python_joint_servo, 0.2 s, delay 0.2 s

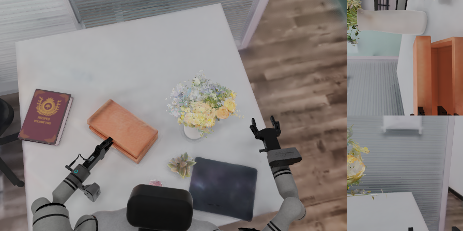R joints -9 122 -54 -104 -104 -59 118, 426 -335 211, 94 23 -25, 24 -97 2, 64. L joints 34 -118 87 86 65 56 22, 313 224 101, 86 -46 -23, -20 12 -97, 27. Camera 32 -36 1234, 35 2 -94, 11 -99 2
right.servo_j([-0.160, 2.123, -0.951, -1.824, -1.808, -1.033, 2.052])
right.gripper.move(0.064)
left.servo_j([0.591, -2.060, 1.522, 1.505, 1.126, 0.973, 0.382])
left.gripper.move(0.027)

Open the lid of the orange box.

left.servo_j([0.526, -2.019, 1.624, 1.679, 1.080, 0.789, 0.265])
left.gripper.move(0.032)
